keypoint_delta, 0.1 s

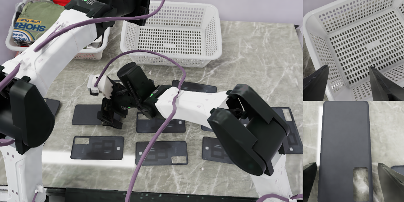R -147 662 305, -86 50 5, 5 -2 100, 86. L -36 475 553, 43 46 78, 88 0 -48, 57. Camera 702, 0 89 46, 100 0 0

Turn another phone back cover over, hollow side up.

R502502499499501495501503504 L500500500504500498496500502
